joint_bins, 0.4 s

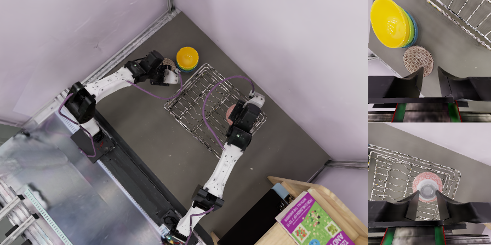R joints 19 137 139 -49 1 -1, 566 -107 169, 64 23 -73, 33 -94 0, 50. L joints -1 104 76 -31 12 50, 440 286 94, 50 -23 -84, -73 -62 -27, 39. Camera 238 -79 1199, 11 11 -99, 73 -68 0

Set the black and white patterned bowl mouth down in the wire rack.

127 127 105 147 128 127 22 127 133 117 144 127 128 111
